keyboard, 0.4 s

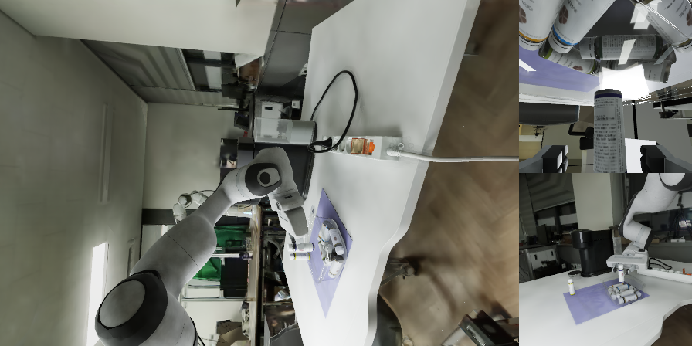R -748 200 63, -29 31 -91, 95 0 -30, 52. Camera 315, -93 11 34, 12 99 0

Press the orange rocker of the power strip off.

> d10 r8 w24 i2 q1 j1
